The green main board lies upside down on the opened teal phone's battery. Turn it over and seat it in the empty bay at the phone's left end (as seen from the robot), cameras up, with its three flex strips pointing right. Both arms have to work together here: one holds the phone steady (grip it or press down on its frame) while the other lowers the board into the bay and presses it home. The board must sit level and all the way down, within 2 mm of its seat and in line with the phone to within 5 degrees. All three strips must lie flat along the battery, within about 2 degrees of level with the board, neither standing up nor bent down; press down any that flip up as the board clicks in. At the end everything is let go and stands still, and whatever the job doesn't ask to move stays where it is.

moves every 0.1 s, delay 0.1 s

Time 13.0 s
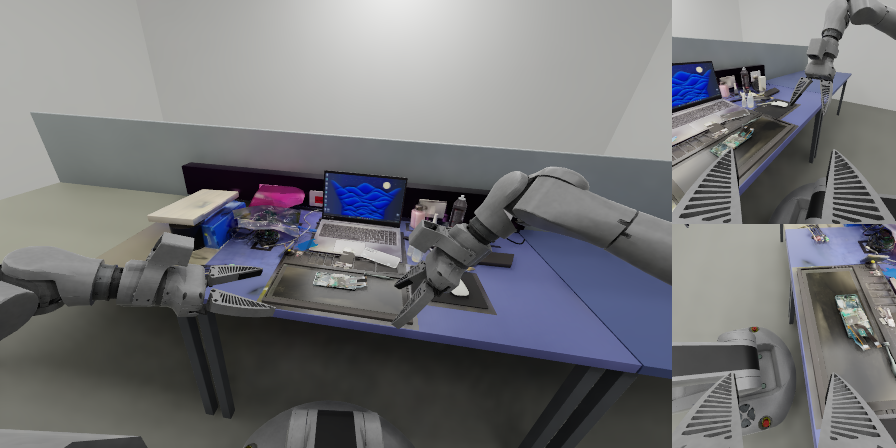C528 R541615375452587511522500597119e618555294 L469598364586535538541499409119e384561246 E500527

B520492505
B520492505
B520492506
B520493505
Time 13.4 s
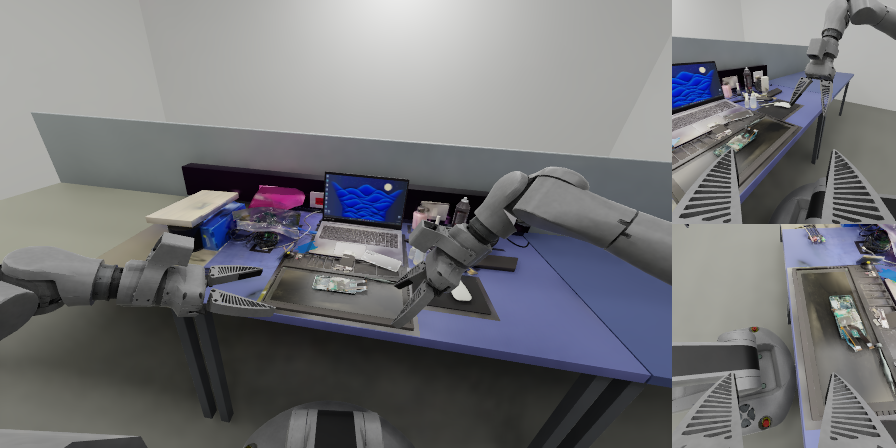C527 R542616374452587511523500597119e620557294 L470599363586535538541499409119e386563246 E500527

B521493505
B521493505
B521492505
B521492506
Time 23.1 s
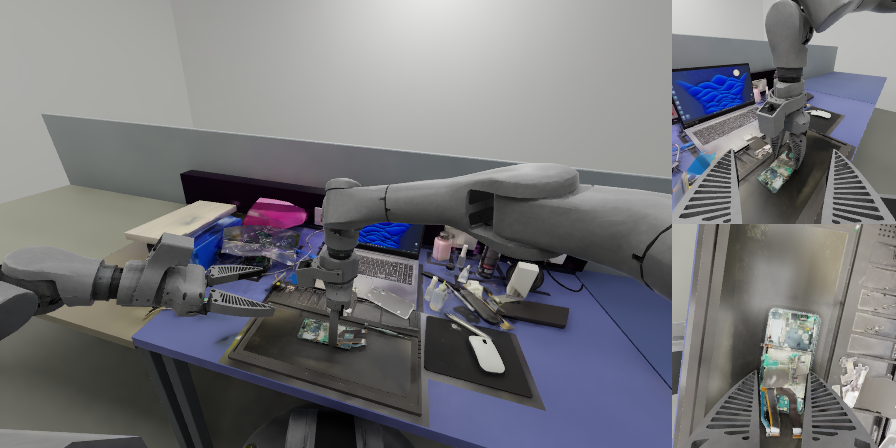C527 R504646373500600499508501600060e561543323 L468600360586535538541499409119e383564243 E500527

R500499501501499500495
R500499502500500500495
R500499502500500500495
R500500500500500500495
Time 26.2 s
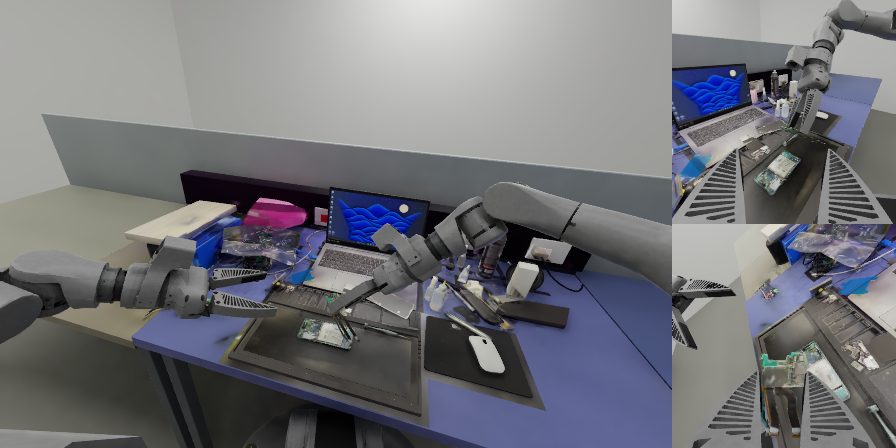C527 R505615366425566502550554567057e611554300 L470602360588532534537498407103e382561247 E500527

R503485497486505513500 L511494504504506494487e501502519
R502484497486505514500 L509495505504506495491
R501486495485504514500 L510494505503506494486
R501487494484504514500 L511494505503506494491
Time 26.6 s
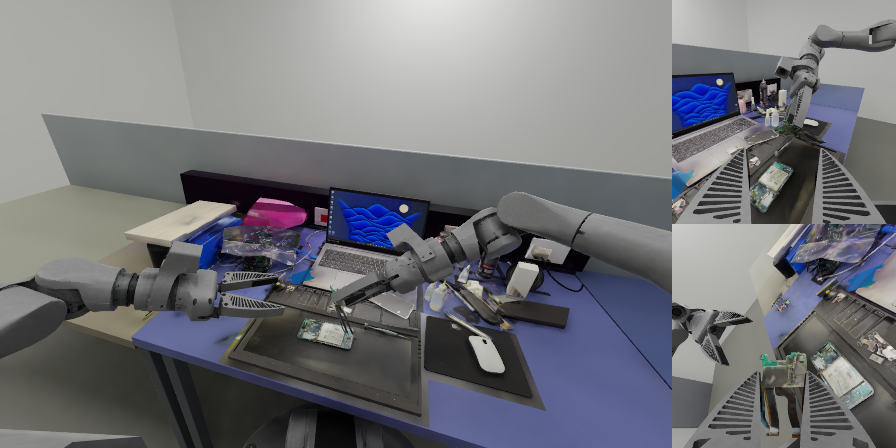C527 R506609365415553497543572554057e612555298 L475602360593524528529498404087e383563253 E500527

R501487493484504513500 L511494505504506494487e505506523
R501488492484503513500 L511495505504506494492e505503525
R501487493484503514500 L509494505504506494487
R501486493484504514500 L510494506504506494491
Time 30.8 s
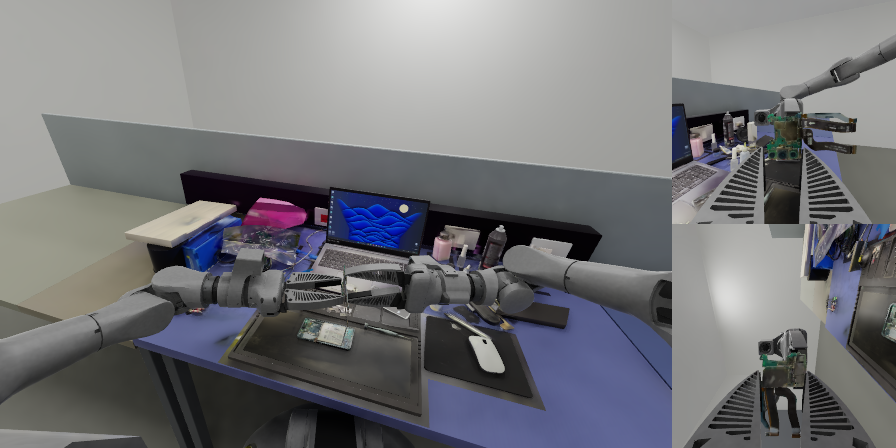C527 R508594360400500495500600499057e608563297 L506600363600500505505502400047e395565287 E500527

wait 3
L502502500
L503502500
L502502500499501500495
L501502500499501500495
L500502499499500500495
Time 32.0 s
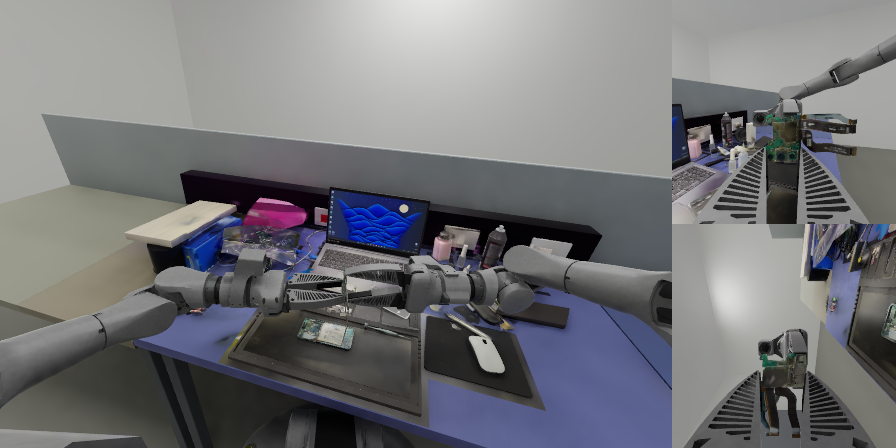C527 R508594360400500495500600499057e608563297 L507600363600499505505501400039e396565288 E500527

L499501500500500500495
L499501500500500500508
hold
hold
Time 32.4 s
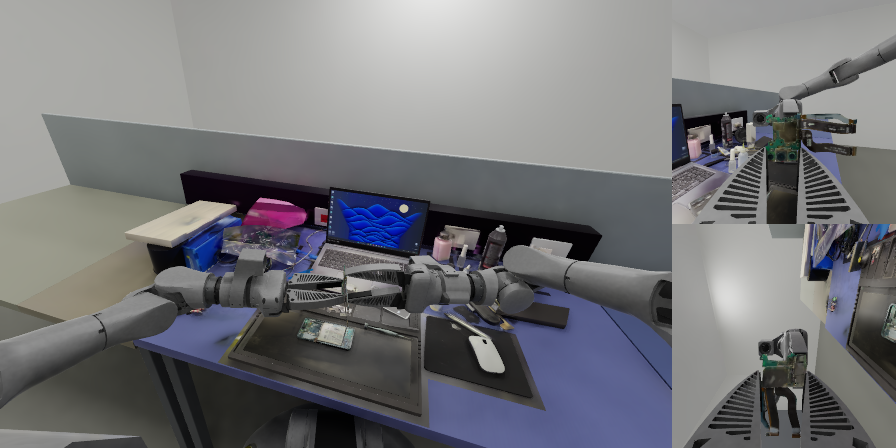C527 R508594360400500495500600499057e608563297 L507600363600499505505501400039e396565288 E500527

hold
R500499499500500500515
R500499499500500500515
R500501500500501500509
R501502501
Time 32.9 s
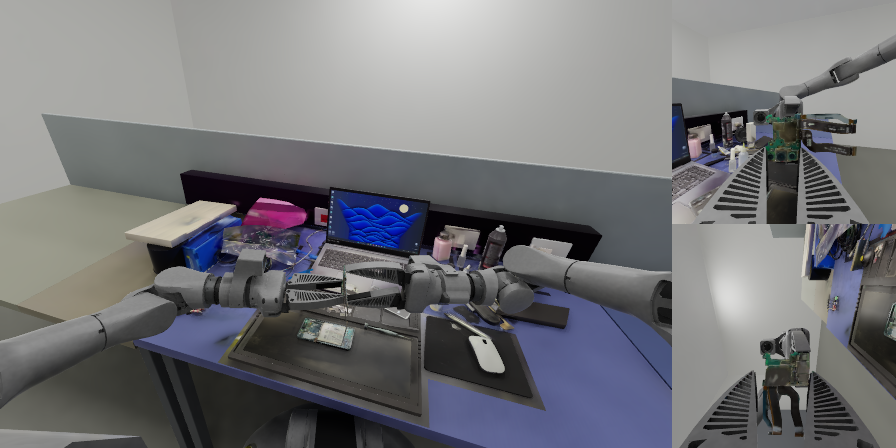C527 R508594359400500495500600499070e609563297 L507600363600499505505501400039e396565288 E500527

hold
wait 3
R504501500
R508500500
R515501501502499499500
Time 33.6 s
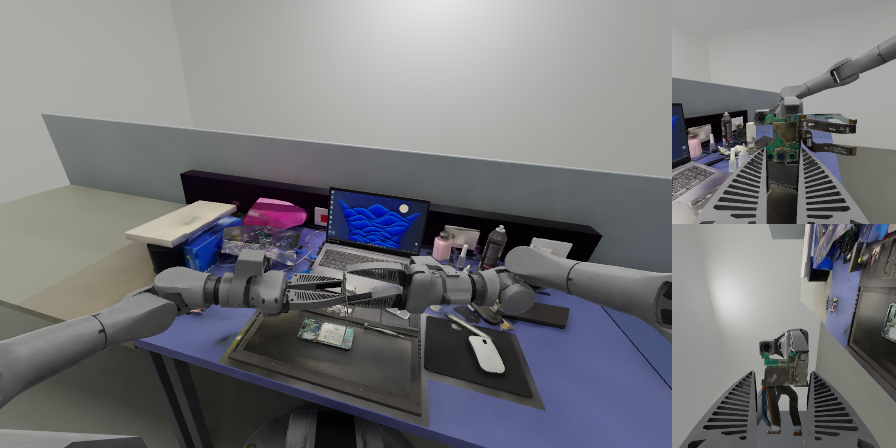C527 R509594360400500496500600499070e609562297 L507600363600499505505501400039e396565287 E500527

R519503502503499498500
R516506503507498496500 L499502500498498502500
R511511503512497494500 L498503500496497504500e488486495
R506512504516496494500 L494508499493494508500e480476488
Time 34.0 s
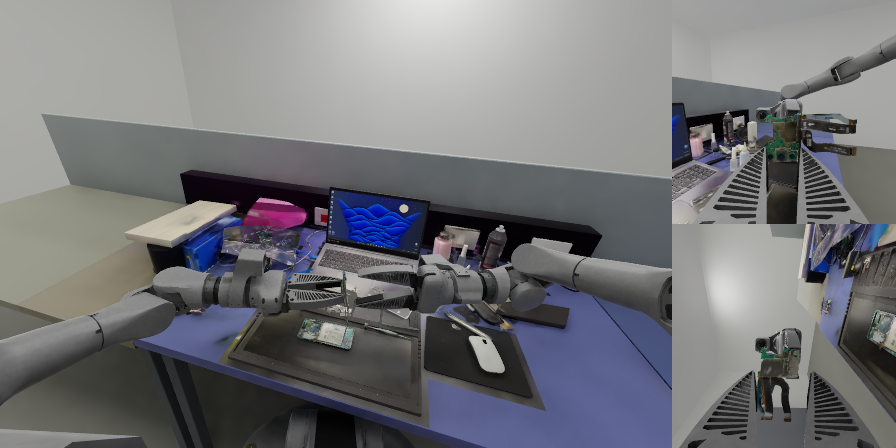C527 R515597360400505494504600507070e610561297 L507601363600501506506500400039e394564286 E500527

R503514503517496493500 L491508501491491511500
R502515503517496492500 L489510499489490513500
R503515504518496492500 L489513497488490514500
R503514505518496492500 L488514496488490514500
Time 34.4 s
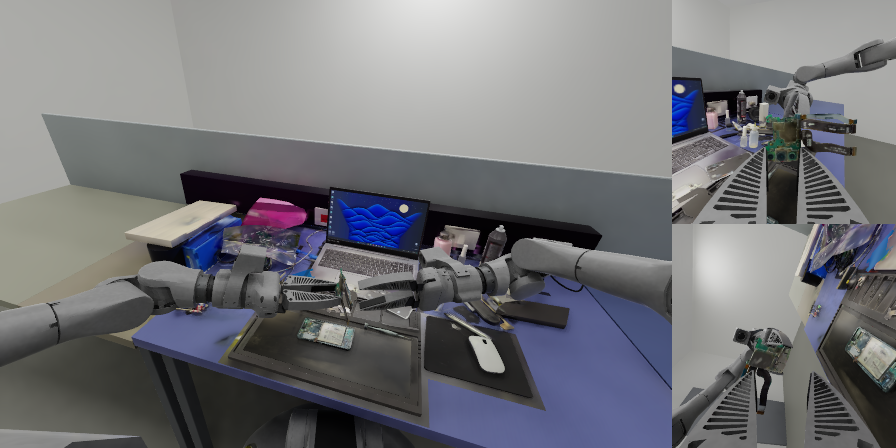C527 R517603361402517491514594530070e611559297 L504604364597517517519490402039e386552280 E500527

R503514505518496492500 L488515496489490514500
R503514505519496492500 L488515496489490514500
R503514505519496492500 L489513496488490514500
R503514505518496492500 L489512497489489514500e496481490
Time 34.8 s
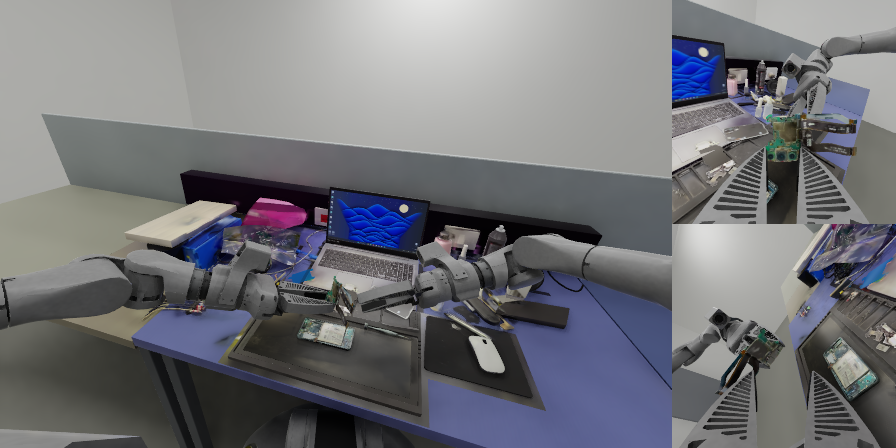C527 R518610363405531492522581554070e614557295 L500609363588538527536480409039e381540275 E500527

R503514505518496492500 L489511497489490514500e497488493
R502514505518495492500 L490520490487490513500
R502514505518495492500 L490517493488490514500
R502514505518496492500 L491511496489490514500
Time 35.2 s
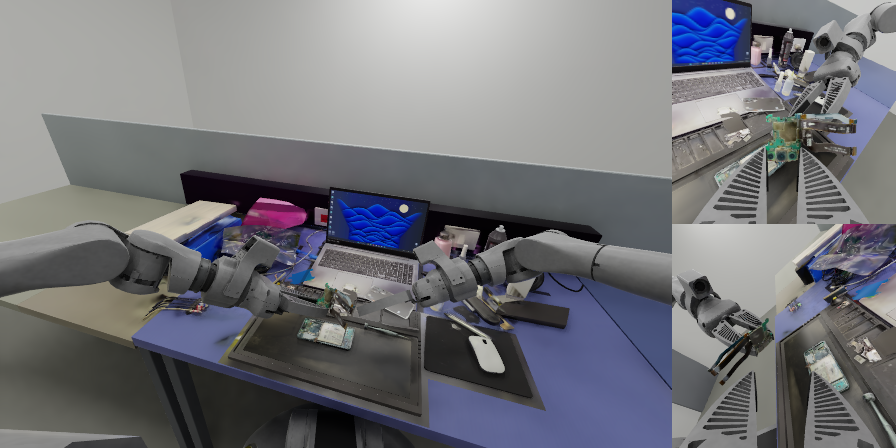C527 R519618365411546496527559576070e617556292 L494615363572561533557475422039e381536275 E500527

R503514504518496492500 L492508497489491513500
R503516503518496492500 L492507498490491513500e510521523
R503516503517496492500 L492507499490491513500e513521529
R503516502517496492500 L493510496489492513500
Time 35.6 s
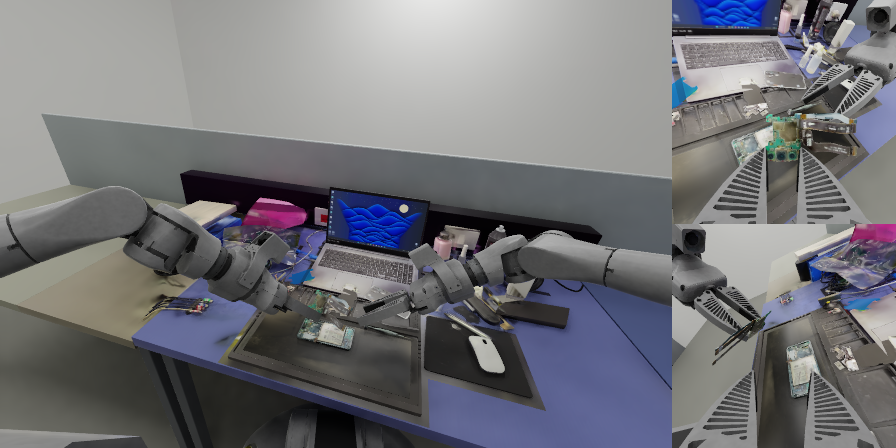C527 R521624368418556505528534590070e620555287 L490620361554578531573475436039e384539282 E500527

R502517502517496492500e506505486 L492507499490492513500
R501519500516496493500e505507486 L491503504492491513500
R500521499515496493500 L491503505492490514500
R495521500512497494500 L491502507492490513500e520461539
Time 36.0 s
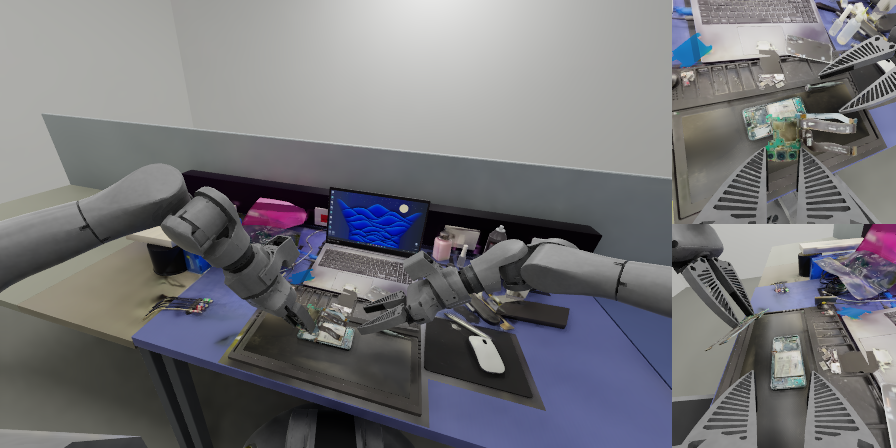C527 R521629370423562514526511596070e622556283 L486625359536590524583480448039e390540294 E500527

R490521500508497496500 L492500508492490512500e522435540
R485521499503498498500 L488491517495489512500e526427536
R484519500 L489486521496490511500e530435531
R486517500 L493485521498492509500e530449524
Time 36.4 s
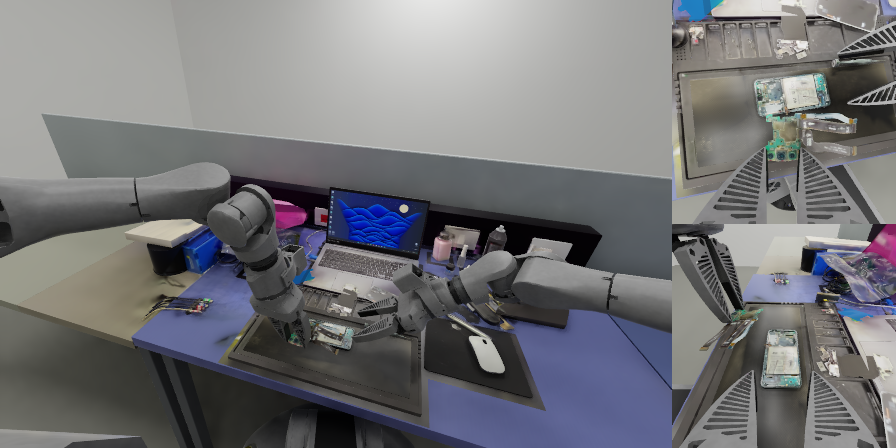C527 R518636371426564518524500597070e621558283 L482632355518598512592488462039e399524308 E500527

R491512499 L498486517501496505500
R493510498 L500494509499497505500
R494510499 L496503501495496506500
R493510499 L496502503495496506500
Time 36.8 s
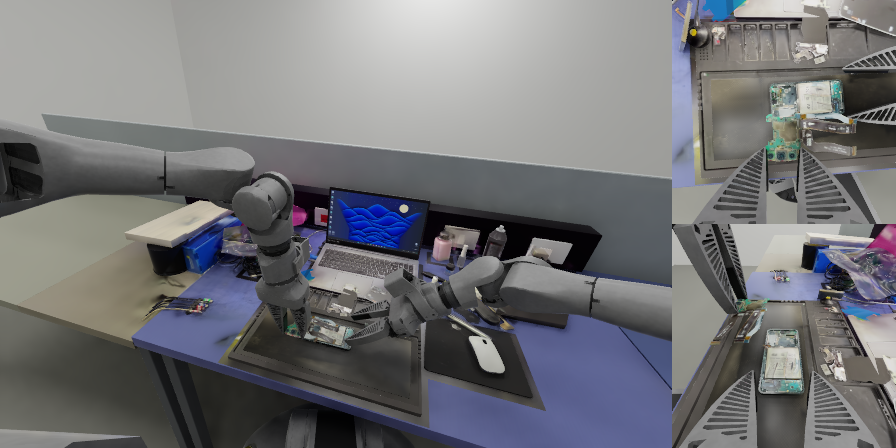C527 R514640372426565518524500597070e619561285 L481630359508599509595495469039e408512314 E500527

R494509499 L497500504497497505500e523481510
R497507498 L498501504498498504500
R499505498 L500501504498499502500
R499504498 L499504501496499502500
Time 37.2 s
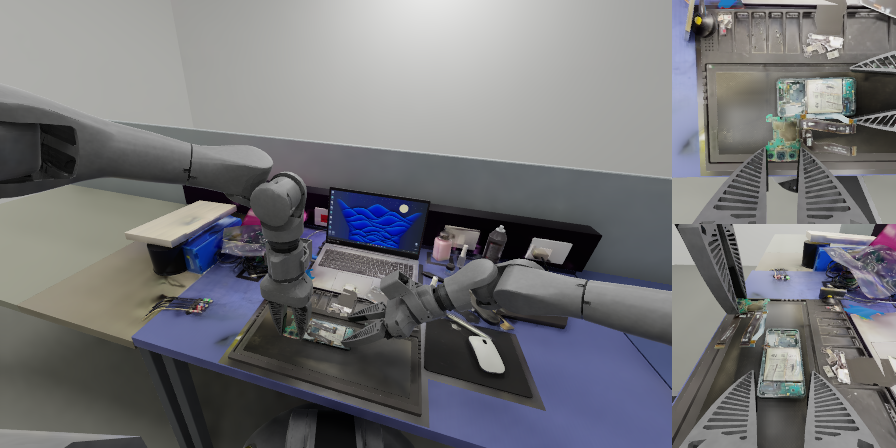C527 R512642372426564518524500597070e617562286 L480631361502600505596499474039e418506319 E500527

R499504498 L498504497496500502500e520485505
R500504498 L498504497e519481504
R500504498 L501496504
R500502498 L501496504
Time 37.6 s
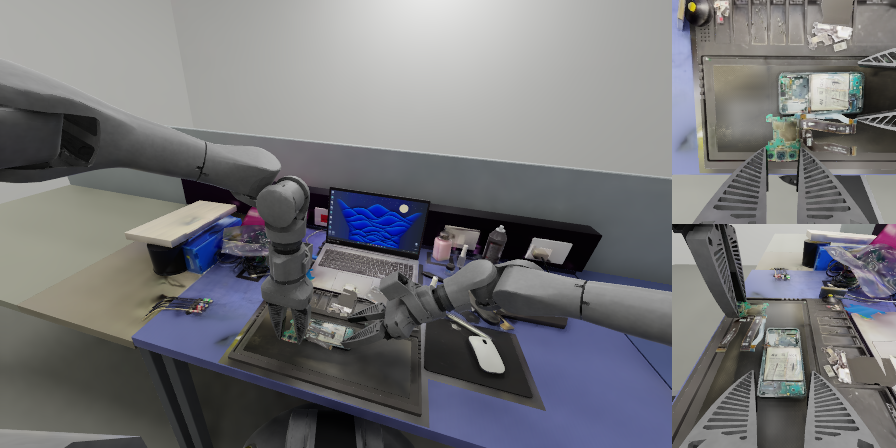C527 R512642372426565518524500597070e617562286 L479633360500600501596500474039e423503320 E500527

Le505495500
Le505495500
L500498501
hold
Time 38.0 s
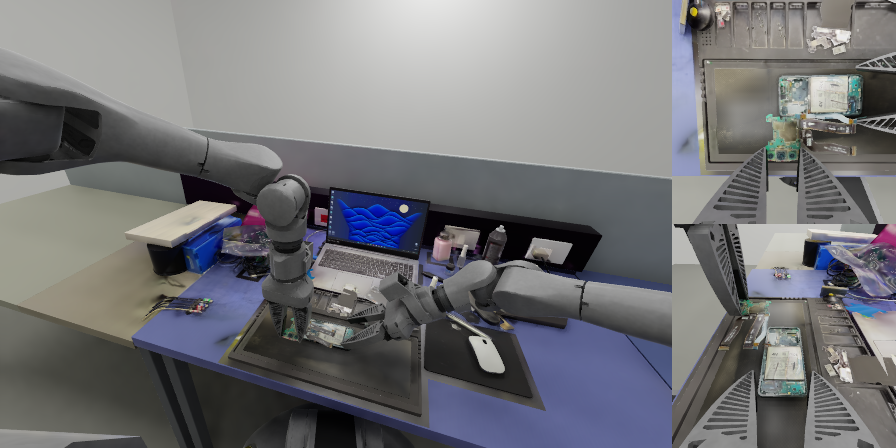C527 R512643372426565518524500597070e617562286 L479633360500600501596500473039e424502320 E500527

hold
hold
hold
hold
hold
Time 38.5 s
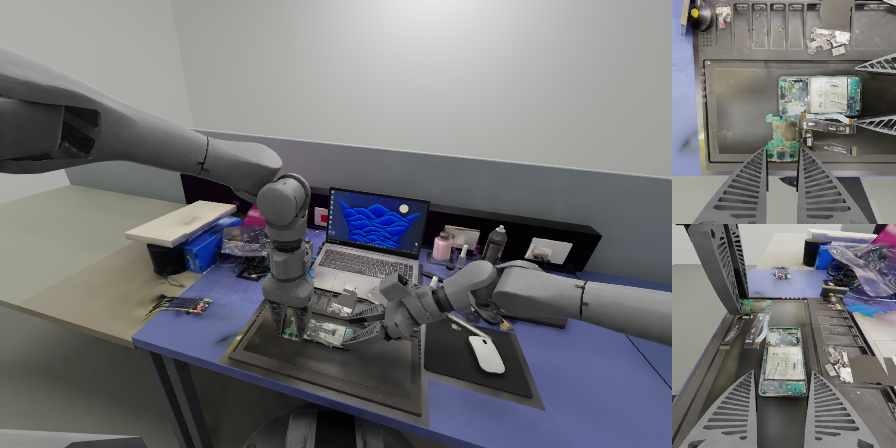C527 R512643372426565518524500597070e617562286 L479633360500600501596500474039e424502320 E500527

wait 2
R499502500
R499504500
R499506500
R500506501
R500505501
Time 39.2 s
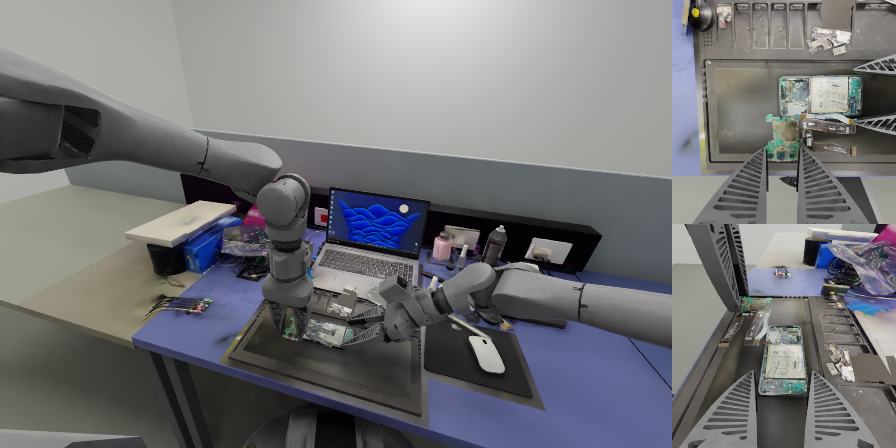C527 R512644372426565518524500597070e617563286 L479633360500600501596500474039e424502320 E500527

R500504500
R499503500
R499502500
hold
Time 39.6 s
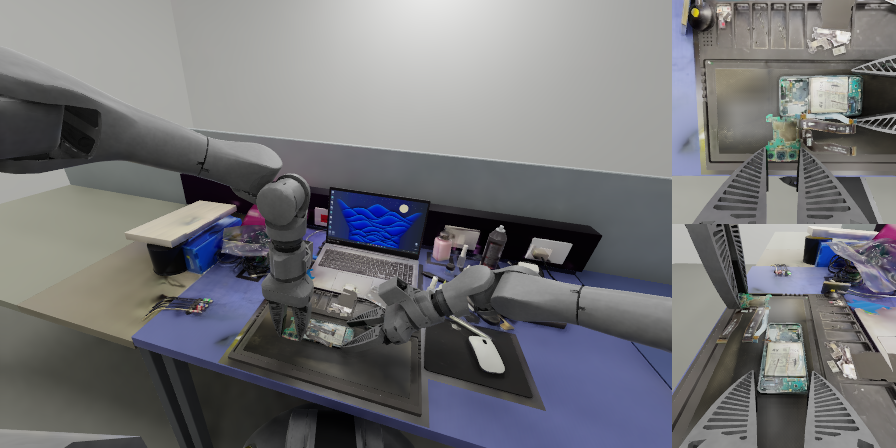C527 R512646372426565518524500597070e617564286 L479633360500600501596500474039e424502320 E500527

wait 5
R500500500500501500495
R500500500500501500495
R501500499500500500494
R501501500500500500494
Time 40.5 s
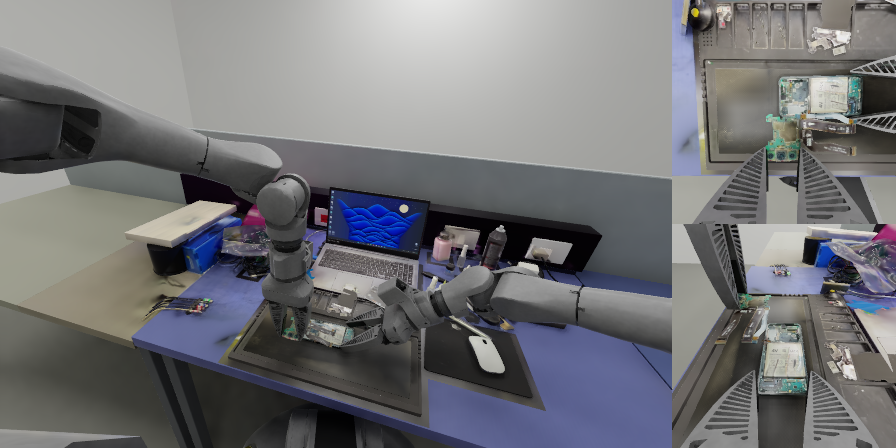C527 R512646372426565519524500597066e617564286 L479633360500600501596500474039e424502320 E500527

R501501500500500500495
R501500500500500500495
R501500500500500500507
hold
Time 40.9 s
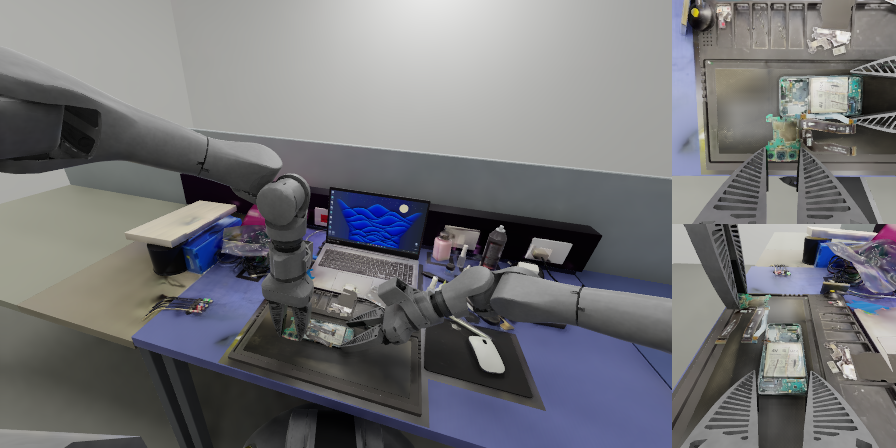C527 R512646372426565519524500597066e617564286 L479633360500600501596500474039e424502320 E500527

hold
hold
L503502504
L505505509
L508511516e528501509
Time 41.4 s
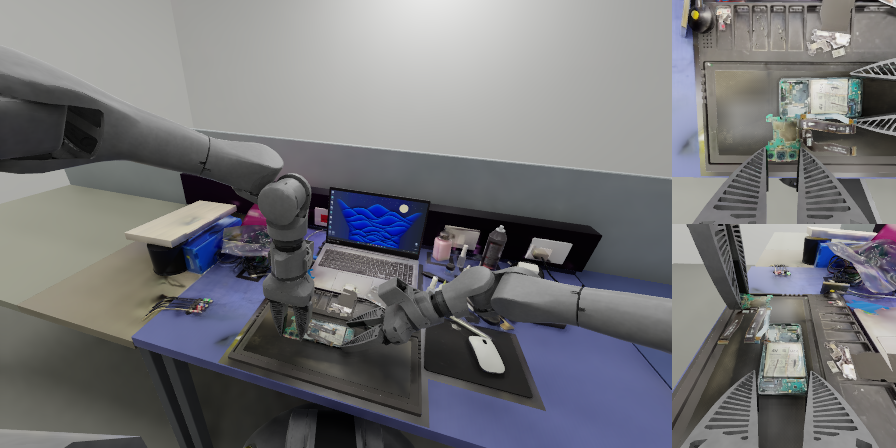C527 R512646372426565519524500597066e617564286 L480633361500600501597500474039e426502321 E500527

L510514518499500500500e534503511
L508508518
L508509512
L507512507
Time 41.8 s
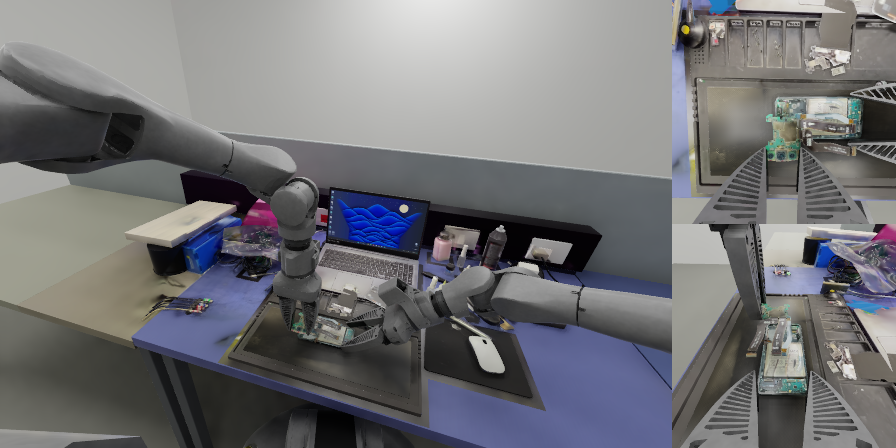C527 R512646372426565519524500597066e617564286 L483637368500600501597500475039e435503324 E500527

L506510507
L504508506e517506504
L502506504e514503503
L501504503
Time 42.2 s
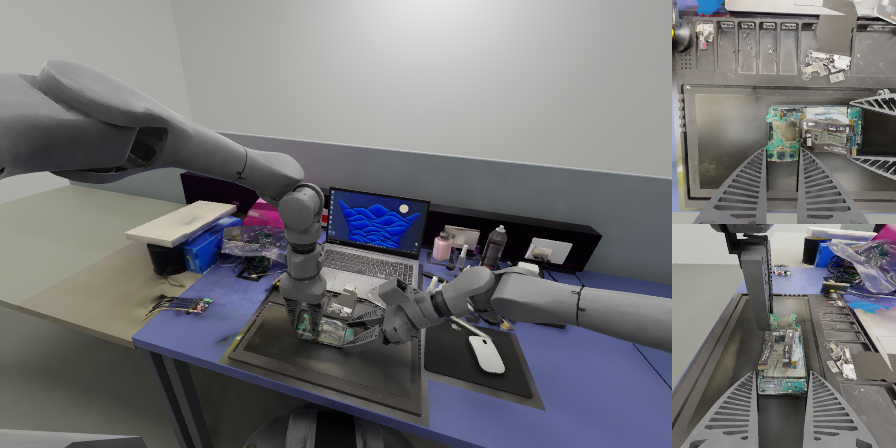C527 R512646372426565519524500597066e617564286 L486641371501600500597499475039e440506325 E500527

L502504502
L501507500
L501508500
L500507500
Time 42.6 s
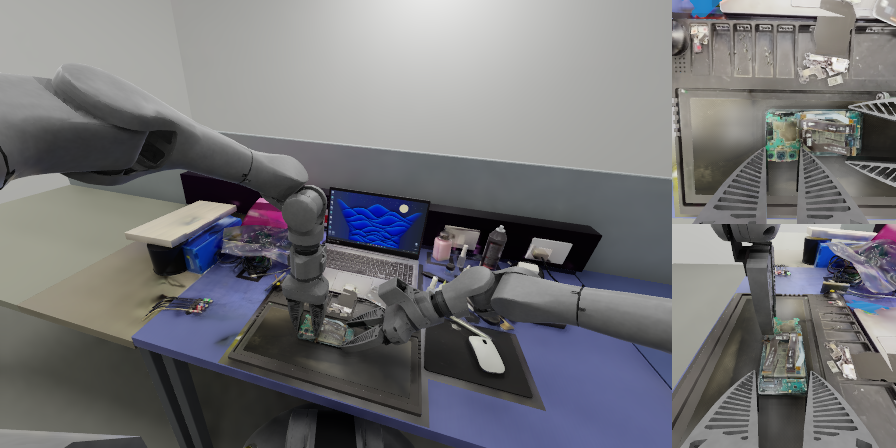C527 R512646372426565519524500597066e617564286 L487643372501600501597500475039e443507326 E500527

L499506500
L498503500
L498502500
L498501499
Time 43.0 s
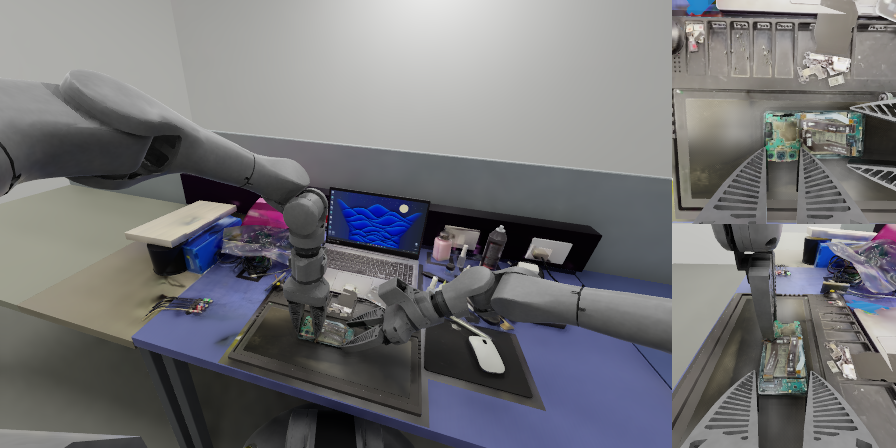C527 R512646372426565518524500597066e617564286 L488644372501600501597500475039e443508326 E500527

L498501499
L498501500
hold
hold
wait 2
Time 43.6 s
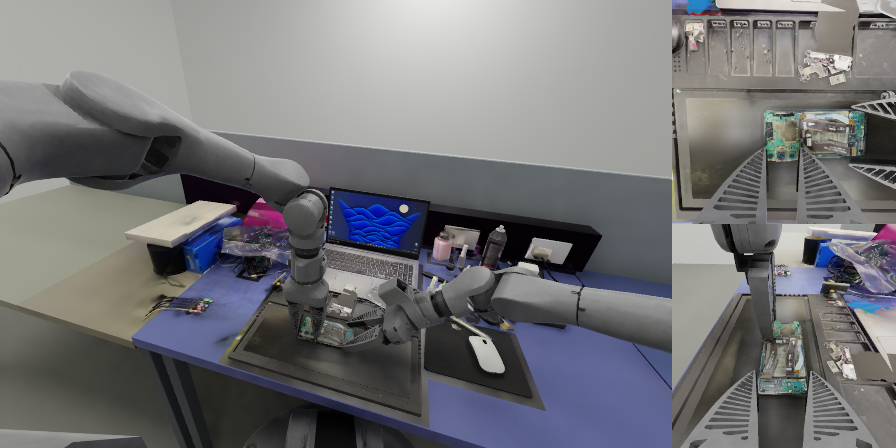C527 R512646372426565518524500597066e617564286 L487644372500600500597500474039e443508326 E500527

L500501500
L500502501
L501503501
L502503500499500500500
L501503499
L501503499
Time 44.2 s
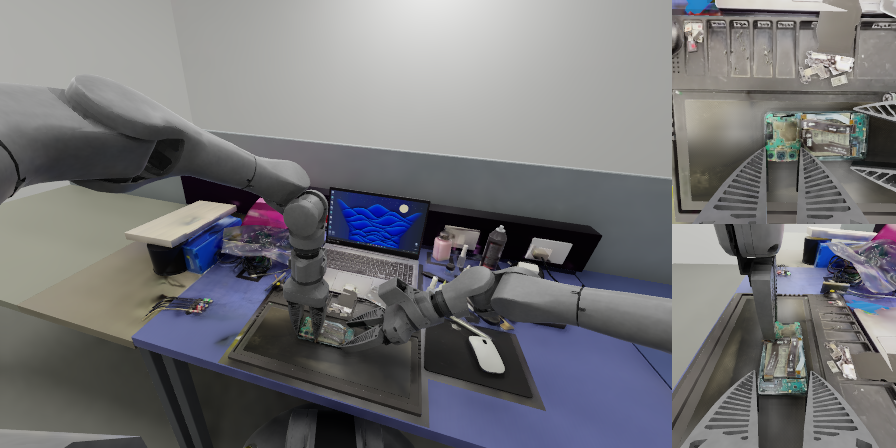C527 R512646372426565518524500597066e617564286 L487645372500600500597500474039e444509326 E500527

L500503499
L500503499
L500503499
L501502500
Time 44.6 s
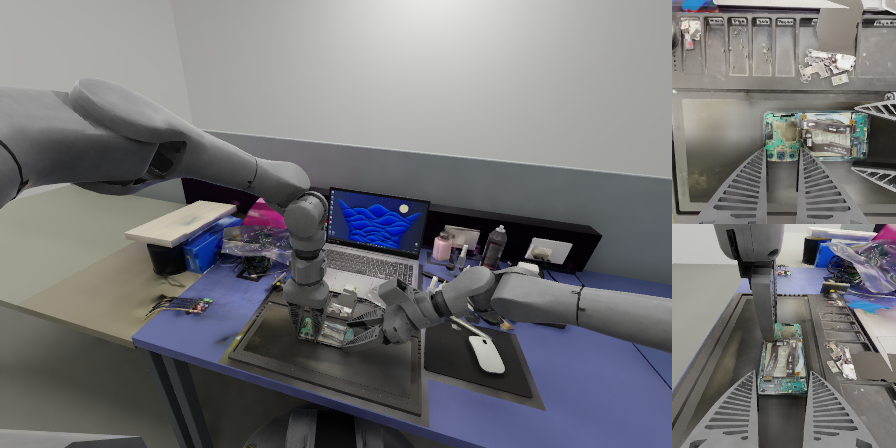C527 R512646372426565518524500597066e617564286 L487646372500600500597500474039e444510326 E500527

hold
L500500500
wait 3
L500500500500500500514
L500500500500500500507
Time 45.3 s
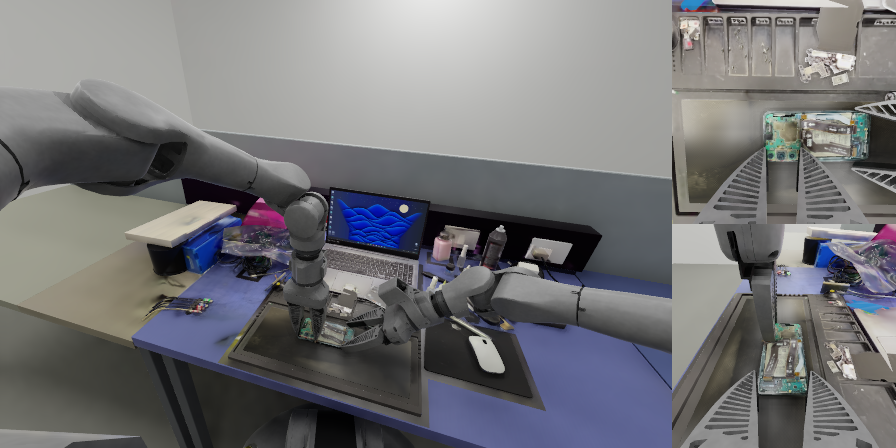C527 R512646372426565518524500597066e617564286 L487646372500600500597500474041e445510327 E500527

hold
L497500501
L497500501
L498500501
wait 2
L499497500
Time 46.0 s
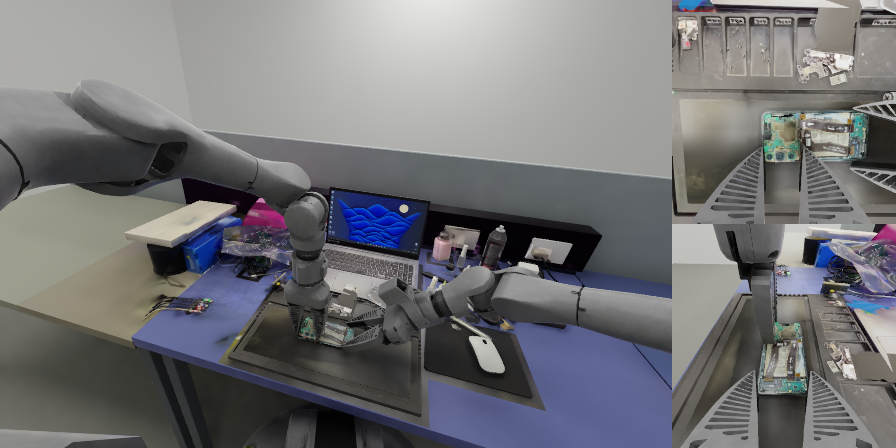C527 R512646372426565518524500597066e617564286 L488646372500600500597500474046e445510327 E500527

L500494500
L503492503500500500475
L505492506500499499475
L503495510500499500473
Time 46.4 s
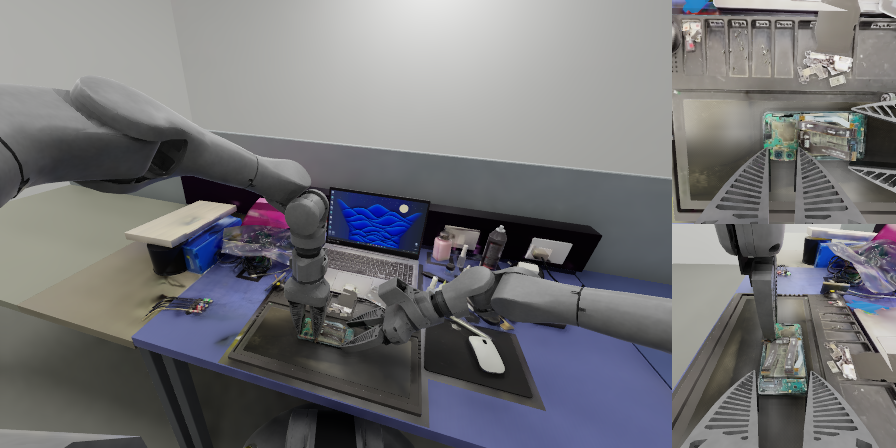C527 R512646372426564518524500597066e617564286 L489644372501600499597499475020e446509326 E500527

L499498512501499501485
L504500507
L505500504499500499505
L505500503499500499505
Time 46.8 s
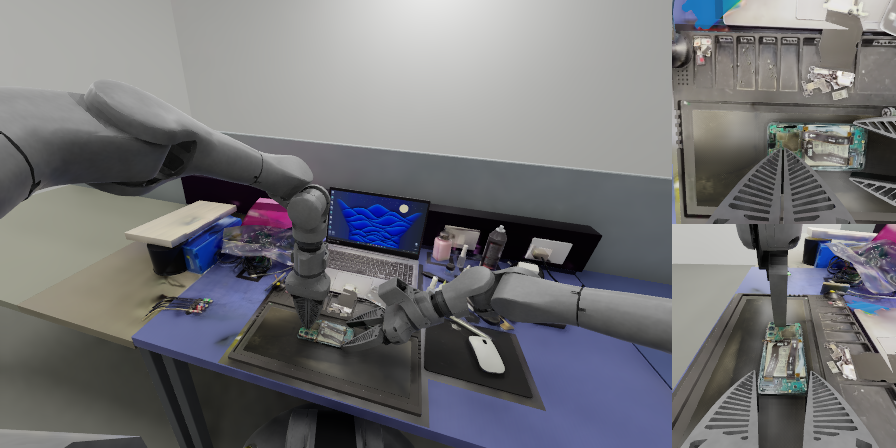C527 R512646372426564519524500597066e617564286 L487643377499600500597501476000e448510327 E500527

L506500502500499499505
L508500503500499499505
L507500503500499499505
L506500500499500499505
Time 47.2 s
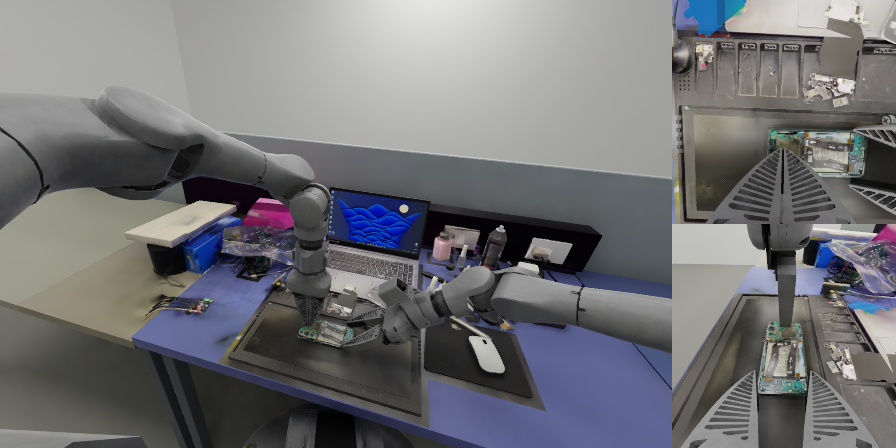C527 R512646372426564519524500597066e617564286 L488643379499600501597501477000e450511327 E500527

L505500497499500499505
L505500497499500499505e496503501
L505500497499500499505
L501502497499500499505
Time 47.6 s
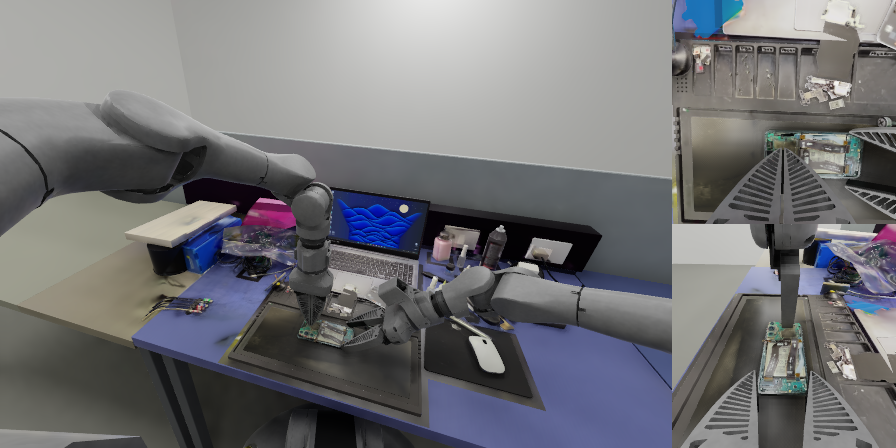C527 R512646372426564519524500597066e617564286 L489643379500600500597500477000e450512327 E500527

L500500499500500500505
L501499500500501500505
L501499501500500500505
L502499501500500499505
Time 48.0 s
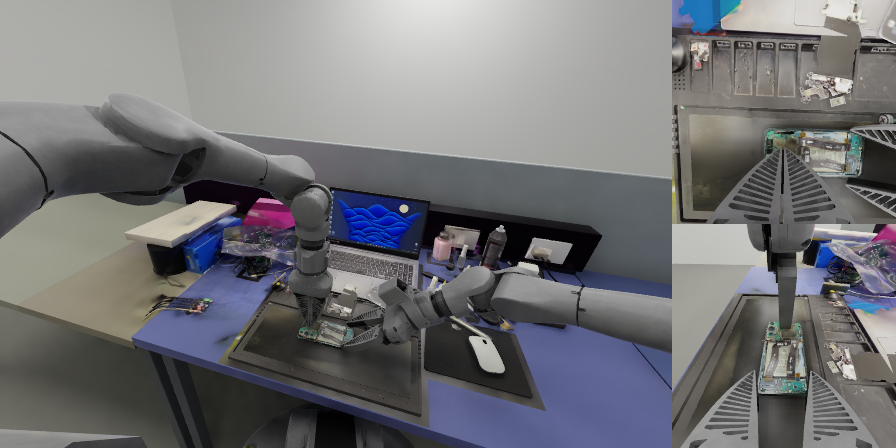C527 R512646372426564519524500597066e617564286 L489644378500600500597500477000e450512327 E500527

L501500499500500499505
L500500499500500500505
L501500500500500500505
L501500501500500500505
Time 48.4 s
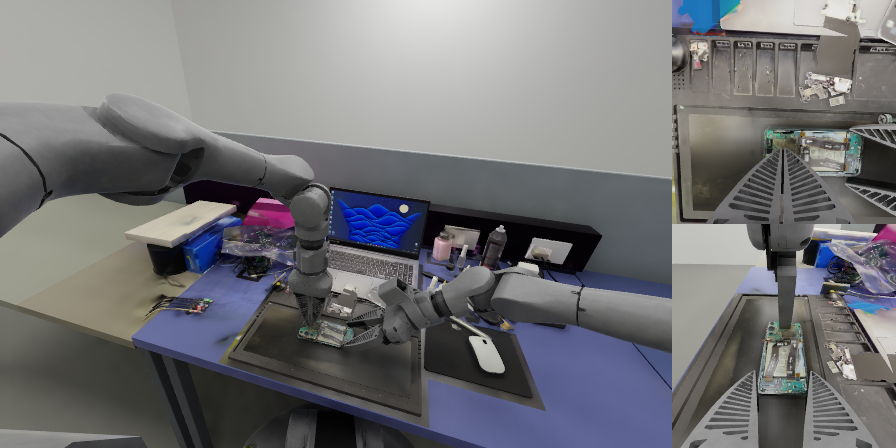C527 R512646372426564519524500597066e617564286 L489644378500600500597500477000e449512327 E500527

L501500501500500500505
L501500499500500500505
L500500499500500500505
L500500500500500500505
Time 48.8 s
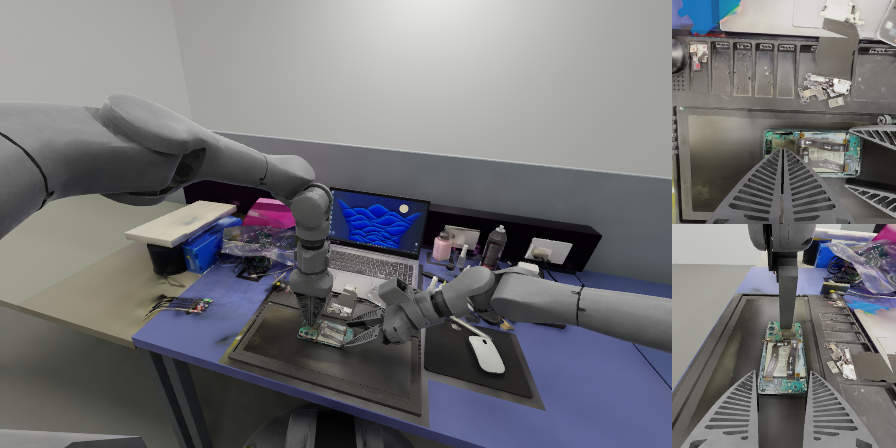C527 R512646372426564519524500597066e617564286 L489644378500600500597500477000e450513327 E500527

L500499501500500500505
L500499501500500500505
L500500500500500500505
L500500500500500500505
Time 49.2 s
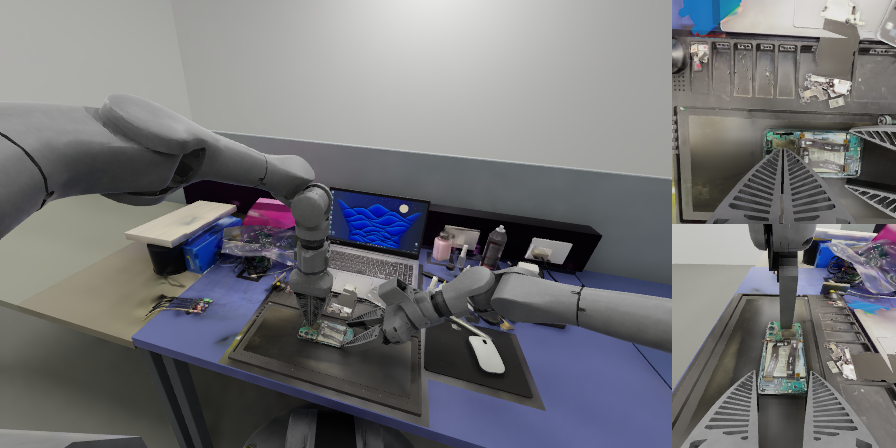C527 R512646372426564519524500597066e617564286 L489644379500600500597500477000e450513327 E500527

L500500500500500500505
L500502500500500500505
L500504500500500500505
L500506500500500500505
L500506500500500500505
L500504500500500500505
L500504501501500500505
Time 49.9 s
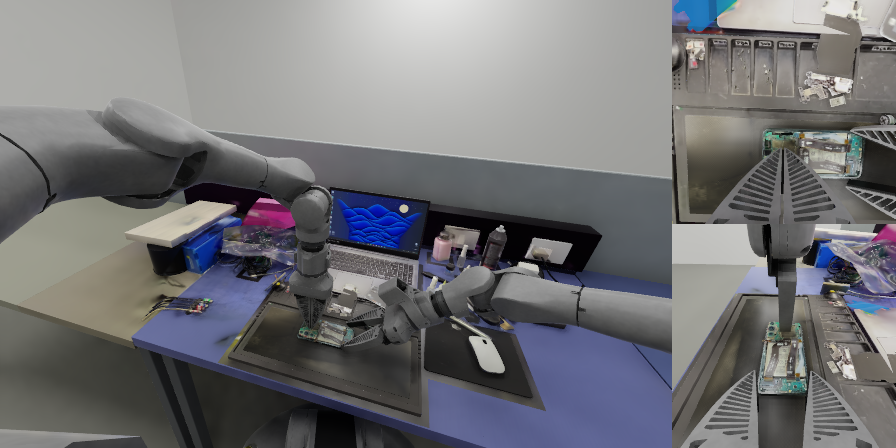C527 R512646372426564519524500597066e617564286 L489645378500600499597500477000e450514327 E500527

L499504502501500500505
L500504501500500500505
L499504501500500500505
L499504500500500500505
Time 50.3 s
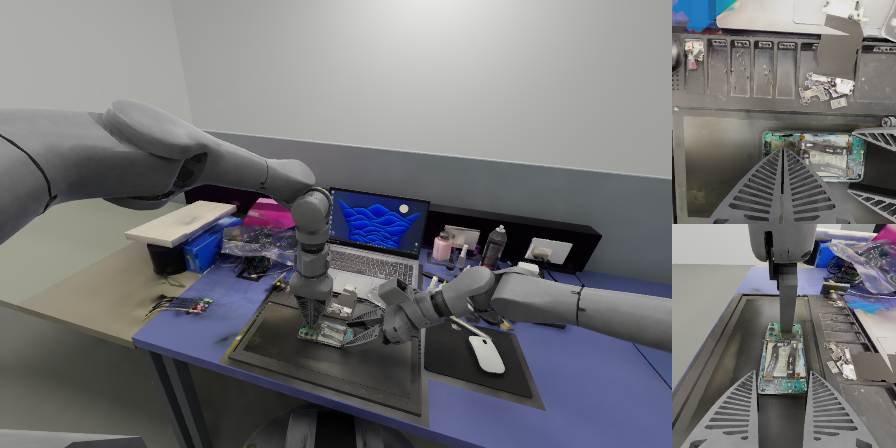C527 R512646372426564519524500597066e617564286 L489646379500600500597500477000e450514327 E500527

L499503499500500500505
L499503500500500500505
L499504500500500500505
L499504501500500500505
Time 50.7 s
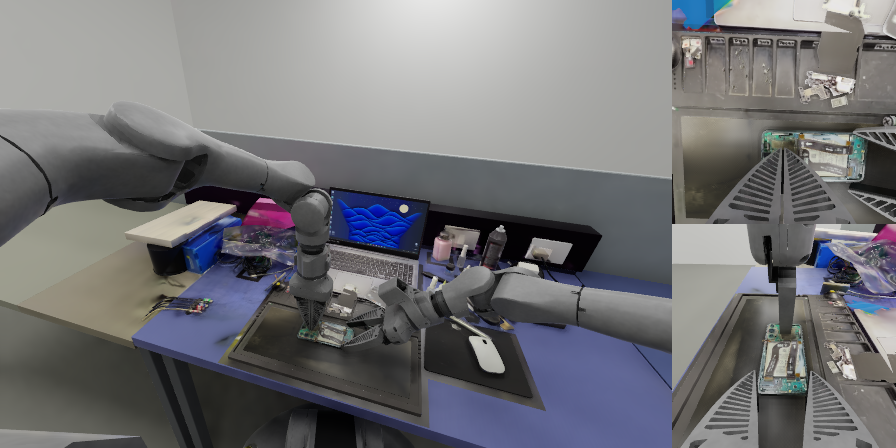C527 R512646372426564519524500597066e617564286 L489647378500600500597500477000e450514327 E500527

L499503501500500500505
L500500500500500500505
L500500500500500500505
L500499500500500500505
